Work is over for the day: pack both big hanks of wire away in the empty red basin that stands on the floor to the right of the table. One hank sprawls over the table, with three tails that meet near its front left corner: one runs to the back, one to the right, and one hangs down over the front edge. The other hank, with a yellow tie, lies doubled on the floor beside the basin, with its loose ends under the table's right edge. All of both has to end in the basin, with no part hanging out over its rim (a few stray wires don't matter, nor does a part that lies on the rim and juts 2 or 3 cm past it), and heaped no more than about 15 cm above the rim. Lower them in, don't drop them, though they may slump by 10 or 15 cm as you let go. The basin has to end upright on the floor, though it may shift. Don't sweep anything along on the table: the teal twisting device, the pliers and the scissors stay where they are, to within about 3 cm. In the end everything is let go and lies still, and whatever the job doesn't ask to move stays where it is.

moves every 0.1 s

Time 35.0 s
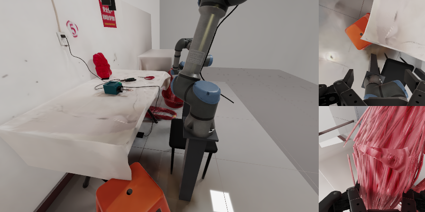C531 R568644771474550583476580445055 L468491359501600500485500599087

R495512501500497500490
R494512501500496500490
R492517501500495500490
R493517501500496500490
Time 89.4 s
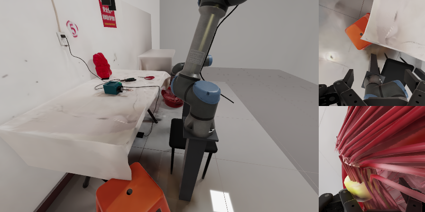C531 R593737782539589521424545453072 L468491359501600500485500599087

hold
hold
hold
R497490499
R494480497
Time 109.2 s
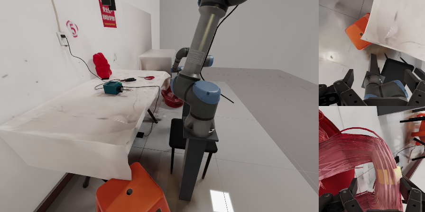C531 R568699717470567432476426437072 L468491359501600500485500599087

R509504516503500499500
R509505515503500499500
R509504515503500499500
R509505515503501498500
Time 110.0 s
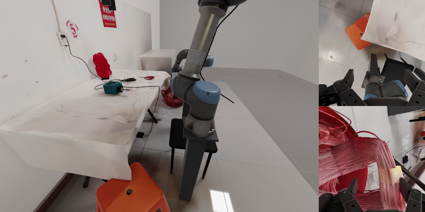C531 R573702726471572437473431433072 L468491359501600500485500599087

R508507515504500498500
R508507515504501498500
R508507515504501499500
R508507515504501499500
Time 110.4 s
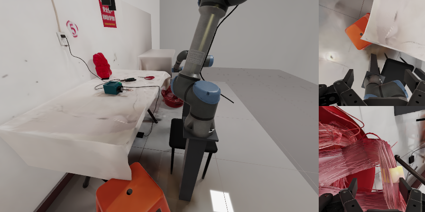C531 R575704732472576441471435430072 L468491359501600500485500599087

R508507515504500499500
R508508514504501498500
R507509514505501498500
R507509514505501498500
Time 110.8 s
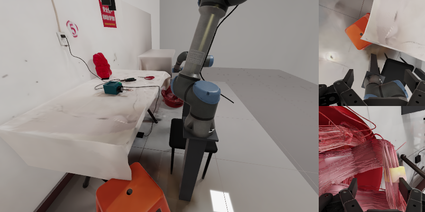C531 R578707737473579446469439427072 L468491359501600500485500599087

R506509514505500498500
R506510514504501498500
R506510514505501498500
R506509514505501498500
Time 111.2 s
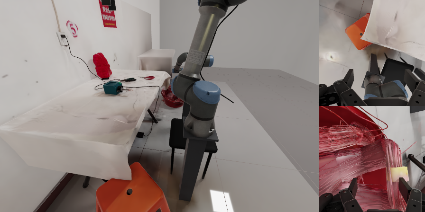C531 R579710741474583450468444424072 L468491359501600500485500599087

R507509514505500498500
R506510513505501498500
R505511513505501498500
R505512512505501498500
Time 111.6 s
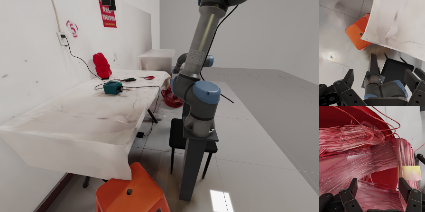C531 R582714747476587456465450421072 L468491359501600500485500599087

R505512512505501498500
R505512513505501498500
R505511513505501498500
R505512512505500498500
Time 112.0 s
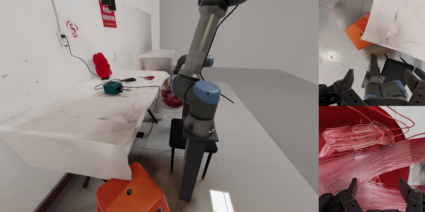C531 R583718750478589461464455418072 L468491359501600500485500599087

R505510512506501498500
R504512511506501498500
R503512511506501497500
R503514509505500497500
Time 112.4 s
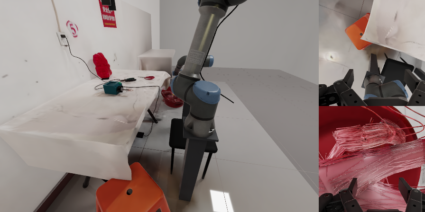C531 R584723755480593468462463415072 L468491359501600500485500599087

R502513511506500497500
R502514510506501498500
R502513510506501498500
R503512508504501498500
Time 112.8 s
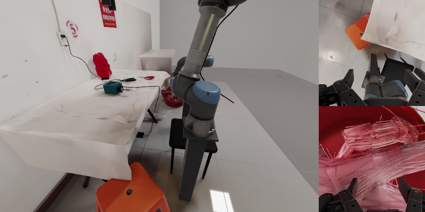C531 R585727758483595475460470413072 L468491359501600500485500599087

R502509507503500498500
R501508507503500498500
R501508506504500498500
R501508506504500498500
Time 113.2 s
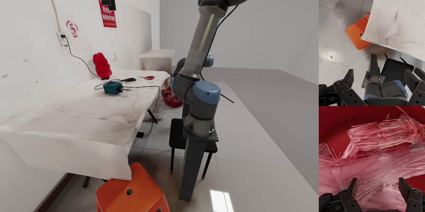C531 R586730760485596478459474413072 L468491359501600500485500599087

R501507505504500498500
R501507504
R501506505503501499500
R501506504
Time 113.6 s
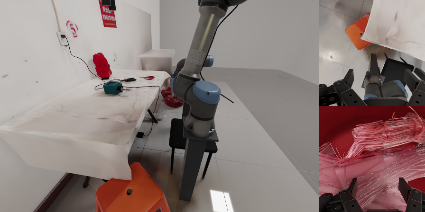C531 R586733762486597482459478412072 L468491359501600500485500599087

R501505504502501499500
R501504504502500499500
R501504503
R500503503502500499500
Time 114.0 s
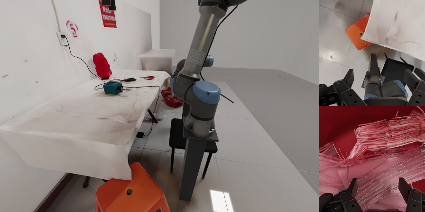C531 R586735763487598485458481411072 L468491359501600500485500599087

R500502502
R500502501
R500501503
R500502503501500499500
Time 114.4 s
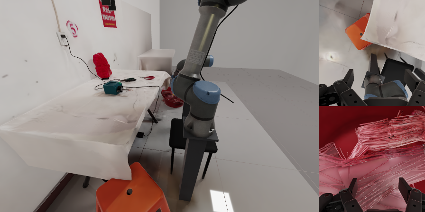C531 R586736764488598486457482411072 L468491359501600500485500599087

R501502502
R501502501502500499500
R500501503
R500502502
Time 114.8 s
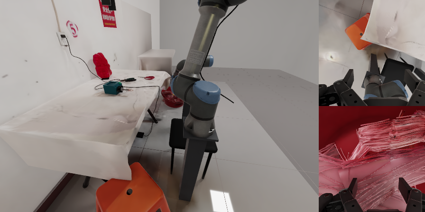C531 R587737764489599487457484411072 L468491359501600500485500599087

R500500504
R501502501501500499500
R501502502
R500502502
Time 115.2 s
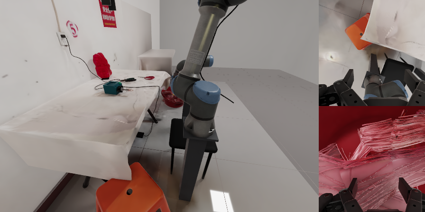C531 R587737764489599488457485411072 L468491359501600500485500599087

R499500504502500500500
hold
hold
R500498503
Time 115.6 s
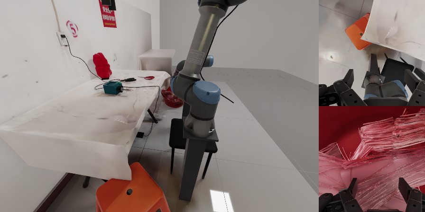C531 R587738764489599489457486411072 L468491359501600500485500599087

R500498503
R500498502
hold
hold
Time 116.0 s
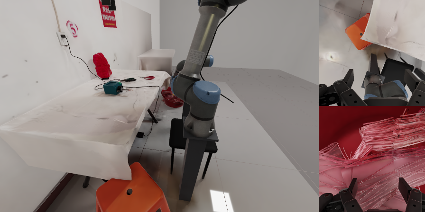C531 R587738765489599489457486411072 L468491359501600500485500599087

hold
hold
R499489500
R498480499
R496464497500500500507
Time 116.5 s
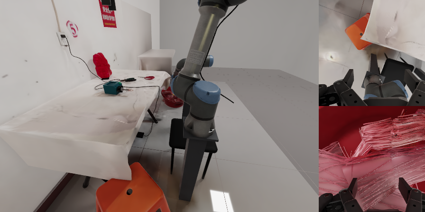C531 R586733765489599490457486411072 L468491359501600500485500599087

R495458496500500500507
R493447493500500500513
R491443492500500499507
R486440488501499499508
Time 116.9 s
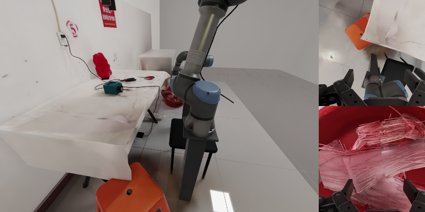C531 R584718763490599490457486411085 L468491359501600500485500599087

R483441486
R479444482502498498500
R477446481502499497500
R474448479503498497500
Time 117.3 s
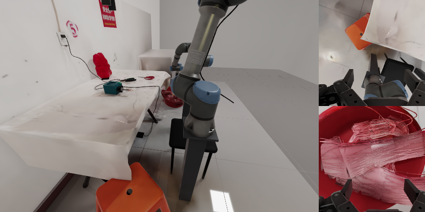C531 R576695756493599492459490410087 L468491359501600500485500599087

R474448479503498497500
R474448478503498497500
R473448478503498497500
R474449479503498497500
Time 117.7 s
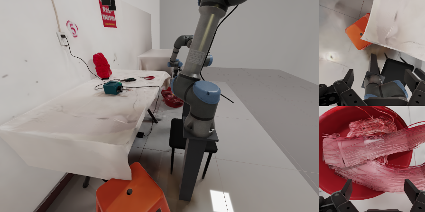C531 R567676748496600496461495408087 L468491359501600500485500599087

R474450479503498497500
R478456482502498497500
R481462484502498498500
R487474489
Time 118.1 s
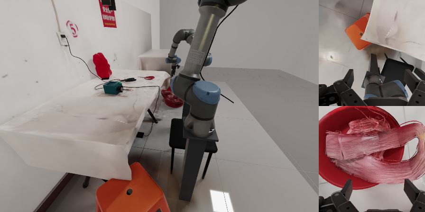C531 R559660742500600499463499407087 L468491359501600500485500599087

R490481490
R495491495
R498496496
R501501499
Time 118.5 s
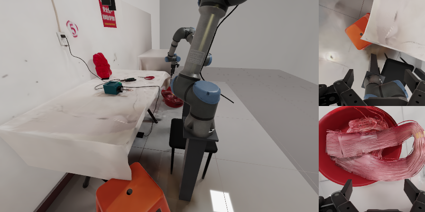C531 R557657741500600499463499407087 L468491359501600500485500599087

R501501499
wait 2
R500517487498499501500
R500556452492496506500
R501598406486493512500
R502577423488494510500
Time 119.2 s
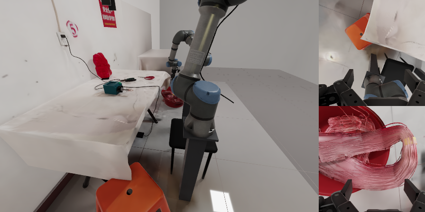C531 R557678721492599488469486406087 L468491359501600500485500599087

R504573410488494511500
R504561409488495511500
R505562400487495512500
R502527452494498506500
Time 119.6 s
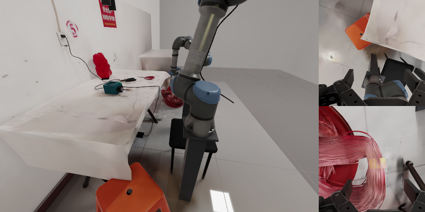C531 R559698693481595475477471407087 L468491359501600500485500599087

R501507487
hold
hold
hold
R498506499
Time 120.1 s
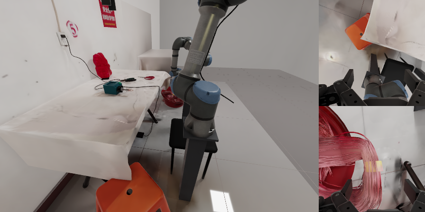C531 R559699689480594474477469408087 L468491359501600500485500599087

R496512499
R495516499
R494515500
R494515499
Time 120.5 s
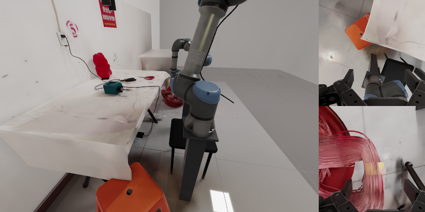C531 R557704689480594474477469408087 L468491359501600500485500599087

R494516499
R494516499
R495515499
R495515498
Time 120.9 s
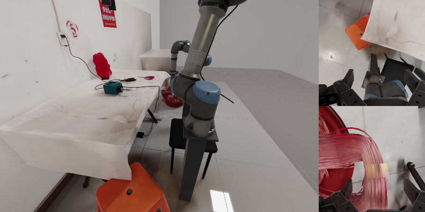C531 R556709689480594474477469408087 L468491359501600500485500599087

R496514498
R496510499
R497508499499500501494
R497509498499500501494
